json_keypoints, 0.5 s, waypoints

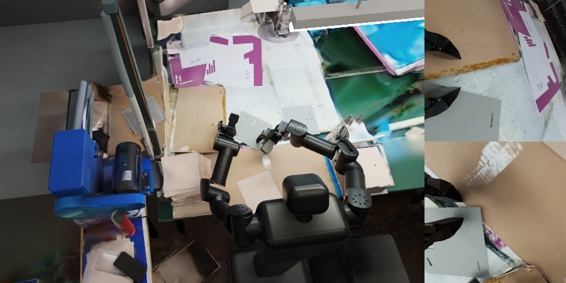R 560 -8 21, 23 27 -94, 60 72 35, 29. L 699 175 36, 76 -9 -64, -32 -91 -25, 51. Camera -310 390 1715, 47 -6 -88, -13 -99 0
{"right": {"points": [532.9, -40.7, 133.1, 545.6, -25.8, 12.2, 574.7, 9.1, 29.3]}, "left": {"points": [607.7, 185.8, 112.6, 687.9, 142.0, 27.0, 710.9, 207.1, 44.9]}}

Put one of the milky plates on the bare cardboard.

{"right": {"points": [531.9, -40.6, 130.4, 543.9, -26.3, 9.4, 572.9, 8.6, 26.0]}, "left": {"points": [603.4, 187.5, 95.7, 683.4, 144.5, 9.8, 706.0, 208.4, 27.4]}}
